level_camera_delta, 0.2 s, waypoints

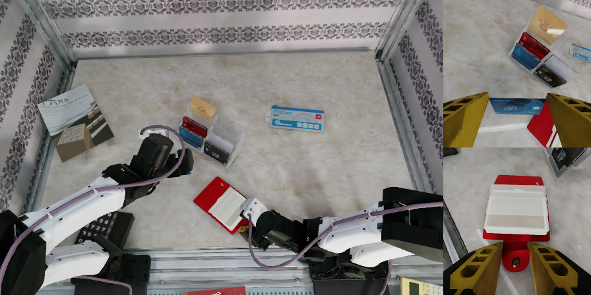R 43 926 277, -57 69 44, 62 0 79, 37. L -170 831 433, 17 73 66, 97 -23 1, 84. Camera 942, -3 87 49, 100 4 0

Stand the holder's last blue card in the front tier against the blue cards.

R500500500500500500492 L508499558551544507496
